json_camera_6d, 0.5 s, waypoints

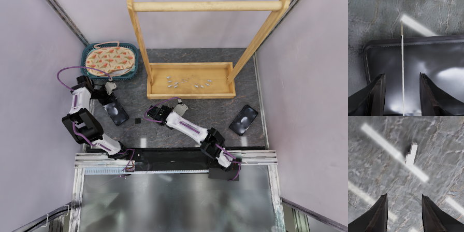R -14 39 936, 28 -2 96, 72 66 -20, 30. L -404 -109 998, 41 -7 91, 56 80 -19, 30. Camera 1004, 0 -21 -98
{"right": {"position": [-0.014, 0.039, 0.936], "rotation": [0.633, -0.747, -0.206, 0.721, 0.665, -0.196], "gripper": 0.030}, "left": {"position": [-0.404, -0.109, 0.998], "rotation": [0.717, -0.593, -0.368, 0.564, 0.803, -0.195], "gripper": 0.030}}

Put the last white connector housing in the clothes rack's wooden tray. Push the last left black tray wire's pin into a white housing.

{"right": {"position": [-0.008, 0.049, 0.969], "rotation": [0.685, -0.628, -0.368, 0.610, 0.771, -0.181], "gripper": 0.029}, "left": {"position": [-0.404, -0.109, 0.998], "rotation": [0.720, -0.592, -0.362, 0.564, 0.803, -0.191], "gripper": 0.030}}
